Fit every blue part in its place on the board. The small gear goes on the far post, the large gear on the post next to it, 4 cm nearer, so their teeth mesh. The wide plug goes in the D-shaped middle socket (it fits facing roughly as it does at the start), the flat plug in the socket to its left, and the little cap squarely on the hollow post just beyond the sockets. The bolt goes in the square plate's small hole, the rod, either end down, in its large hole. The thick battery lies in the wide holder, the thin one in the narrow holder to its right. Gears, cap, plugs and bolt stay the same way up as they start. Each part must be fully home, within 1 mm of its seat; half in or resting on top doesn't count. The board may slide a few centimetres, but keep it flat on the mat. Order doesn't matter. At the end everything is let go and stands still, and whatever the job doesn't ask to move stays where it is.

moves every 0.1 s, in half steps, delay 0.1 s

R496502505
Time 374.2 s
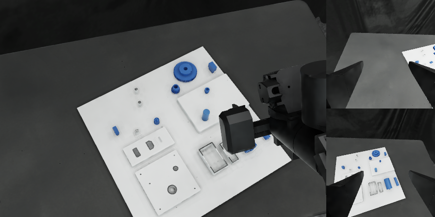C564 R540624312481567572597500526086 L419619280480563575597500526086

R487508521498498499500
R476518545496494499500
R464530565494492498500
R454544580492490498500
R444562590491488495500
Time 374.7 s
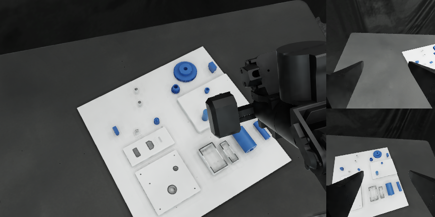C564 R533631324479571567595499531086 L419619280480563575597500526086

R436576596491486495500
R433592595488484497500
R432606589488484497500
R433614578490486497500
R439614567490488497500
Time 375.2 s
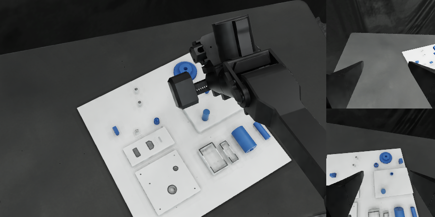C564 R517657346474578557590499543086 L419619280480563575597500526086

R444608555490488497500
R455594539493490496500
R467572528496492499500
R481542515
R491514508
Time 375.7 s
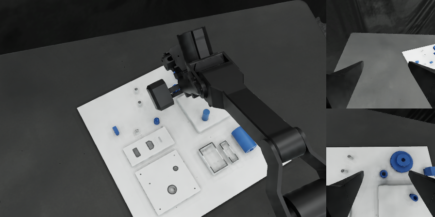C564 R507679354471582549587501550086 L419619280480563575597500526086

R497498503
R499496502
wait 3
R498508499500500500460
R499518498500500500460
R501518498500500500460
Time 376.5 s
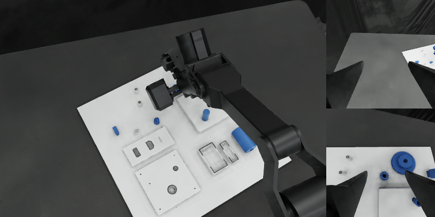C564 R507680354471582550587501550050 L419619280480563575597500526086

R499518498498500499478
R498518499
R500520500
R501516498
R501510498
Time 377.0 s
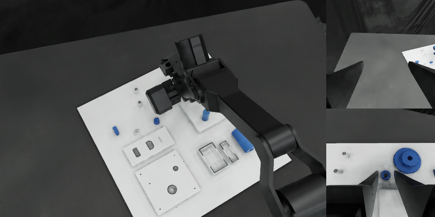C564 R507684354471582549586501550029 L419619280480563575597500526086

R500508500
R500508500500500500480
R500504500500500500480
R501504498500500500493
hold
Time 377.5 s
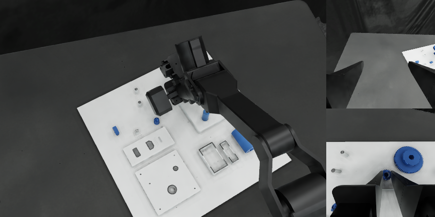C564 R507685354471582550586501550013 L419619280480563575597500526086

R500494500
R501486498
R490472499500500500506
R482462499
R486474498
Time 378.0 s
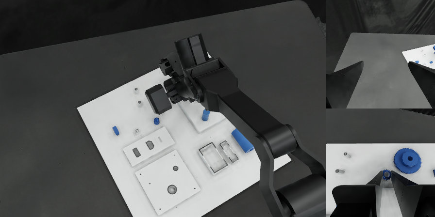C564 R505681354470582549586501550013 L419619280480563575597500526086

R496490501
hold
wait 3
R487498502
R453496503
R416494500
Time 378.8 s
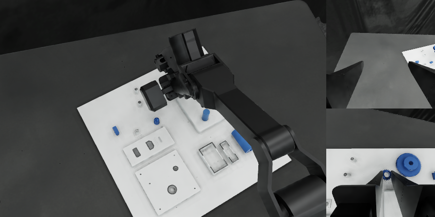C564 R501679354471582550587501550013 L419619280480563575597500526086

R393494494
R401496490
R432498490
R472500496
hold
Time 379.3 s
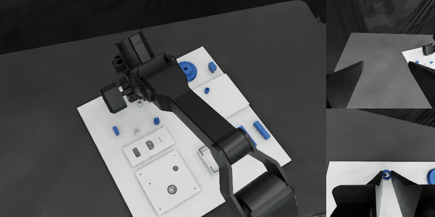C564 R481678352471582550586500551013 L419619280480563575597500526086

R504502501
hold
hold
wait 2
R501504498
R499508498
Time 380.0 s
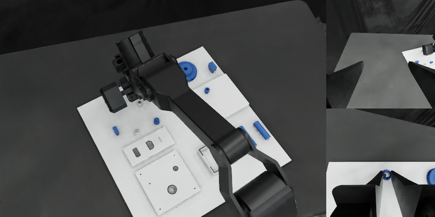C564 R482679353471582550586500550013 L419619280480563575597500526086

R499510498
R500508500
R502510501
R500508500
R500508500
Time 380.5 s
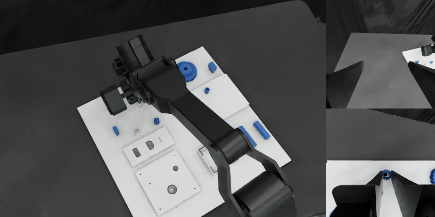C564 R481681352471582550586500551013 L419619280480563575597500526086

R500510500
R500510500
R500512500
R501508502
R500508500
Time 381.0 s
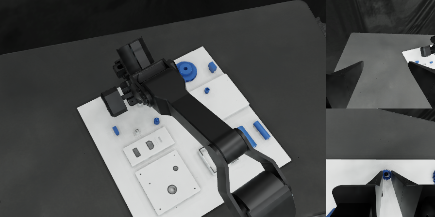C564 R481683352471582550586500551013 L419619280480563575597500526086

R500508500
R500512500
R500510500
R500510500
R500508500
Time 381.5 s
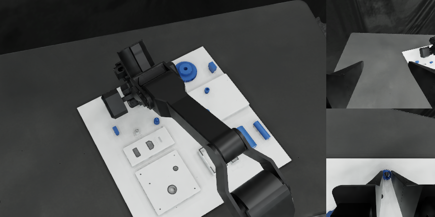C564 R481685352471582550586500551013 L419619280480563575597500526086

R501510498
R501508498
R501506498
R500500500
R500500500
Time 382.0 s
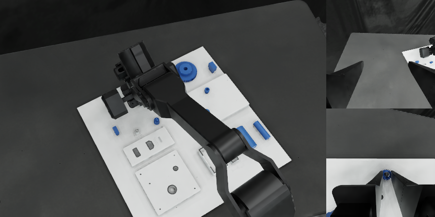C564 R481685352471581550586500550013 L419619280480563575597500526086

R499504498
hold
hold
R502504501500500500514
R502502501500500500510
R501490498500500500505
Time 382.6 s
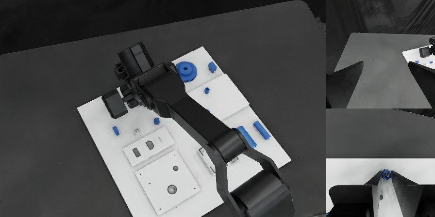C564 R482686352471582550586500550028 L419619280480563575597500526086

R500472500502500501495
R505466504502500501527
R512468508502500501525
R509480505500500500513
R503492503
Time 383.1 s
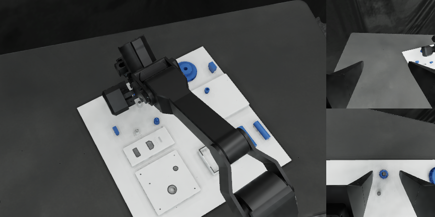C564 R483680353472582550587500549048 L419619280480563575597500526086

R498496501
hold
hold
hold
R536502521500508500500
R620504567499530502500
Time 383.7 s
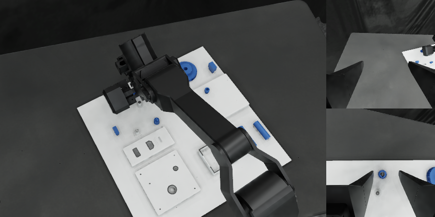C564 R484680354472582550587500549048 L419619280480563575597500526086

R691508596499546502500
R672506575499542502500
R582502532500520500500
R510500503
R492500498
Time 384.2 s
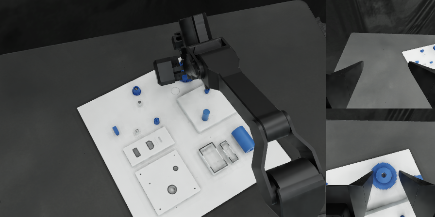C564 R513681367485582556597501526048 L419619280480563575597500526086

hold
hold
hold
hold
R500508500
R501516502
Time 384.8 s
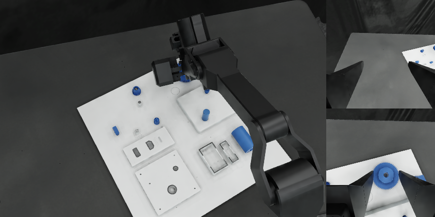C564 R513682368485582556597501526048 L419619280480563575597500526086

R501520502
R500514500
R500510500
R500508500
R500504500502500501479
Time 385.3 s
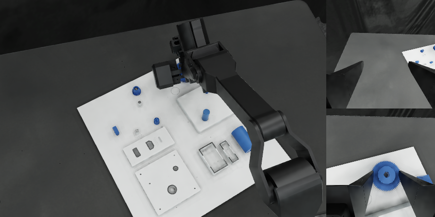C564 R513685368485582556597501526048 L419619280480563575597500526086

R500504500500500500479
R500502500500500500492
hold
R501494498
R501488498
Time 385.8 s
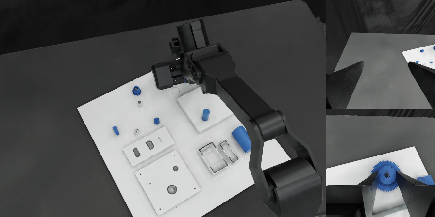C564 R513685368484581556597501526031 L419619280480563575597500526086

R492470493500500500506
R485460487
R488472490
R496490499
hold
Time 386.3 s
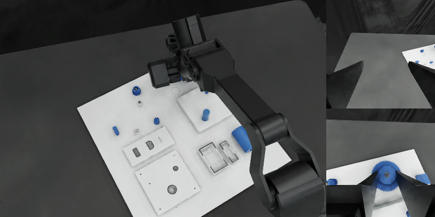C564 R511680366484582556596501527031 L419619280480563575597500526086

hold
hold
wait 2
R460496474500492500500
R380494413500472500500
R321494358500454500500
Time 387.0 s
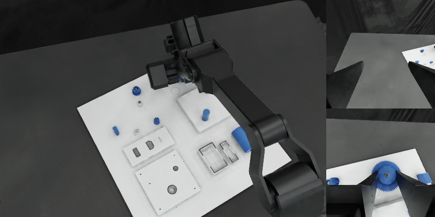C564 R503679360481582555594500533031 L419619280480563575597500526086

R352494367500458500500
R434496435500480500500
R491498489
R505498504
hold
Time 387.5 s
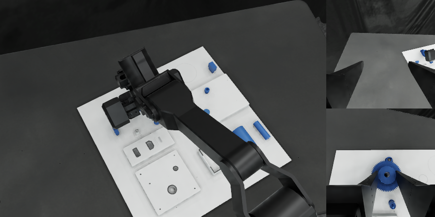C564 R484678343471582550587501550031 L419619280480563575597500526086

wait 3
R500502500
R500506500
R498508499
R500510500
R500512500
R500512500
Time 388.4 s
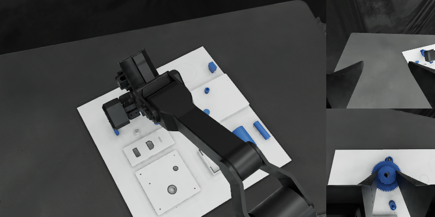C564 R484680343471581550587501550031 L419619280480563575597500526086

R500512500
R500514500
R500512500
R500512500
R501512498
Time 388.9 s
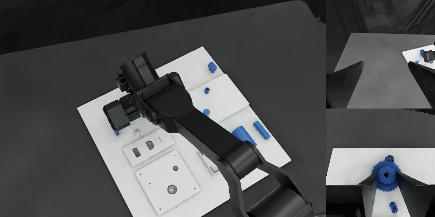C564 R484682343471581550587501550031 L419619280480563575597500526086

R501512498
R500512500
R500512500
R500512500
R500512500
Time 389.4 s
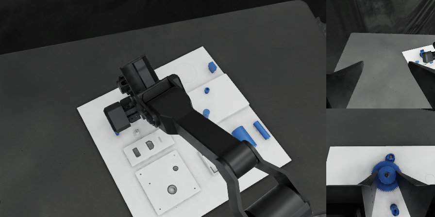C564 R484684343471581550587501550031 L419619280480563575597500526086

R501508498
R499508498
R501508498
R501506498
R501506498
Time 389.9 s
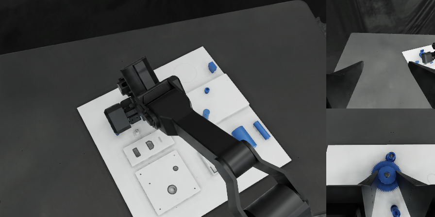C564 R484685343471581550587501550031 L419619280480563575597500526086

R501504498
R501504498
hold
R501506498
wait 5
R500500500500500500514
R502500501500500500510
R501488498500500500506
R499476498
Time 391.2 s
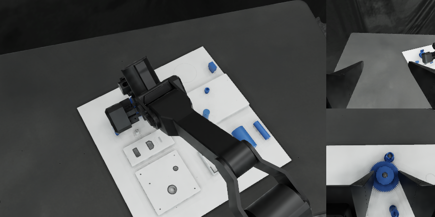C564 R484685343471581550587501550039 L419619280480563575597500526086

R491458489
R481438480
R486456485
R495482496
R501496502
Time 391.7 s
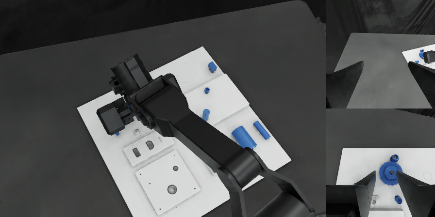C564 R482678340471582550586500550039 L419619280480563575597500526086

R499496502
R499494504
R499494504
R499496502
hold
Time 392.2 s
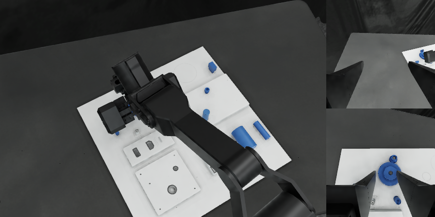C564 R482677340471582550587500550039 L419619280480563575597500526086

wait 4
R493502494496500499500
R477506479488498497500
R458510458479498492500
R450514442474498488500
R453514434473500484500
